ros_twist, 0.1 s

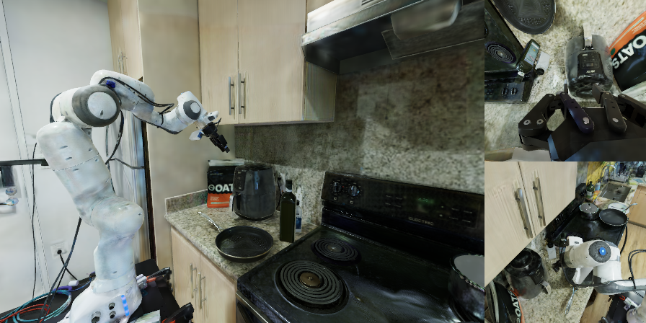R 547 157 442, 59 -13 -80, 15 99 -5, 51. Camera -36 -738 541, 61 78 -15, 79 -62 -1

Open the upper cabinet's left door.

twist: {linear: {x: -0.002, y: 0.045, z: 0.238}, angular: {x: 0.05, y: -0.46, z: 0.28}}
gripper: {position: 0.050}
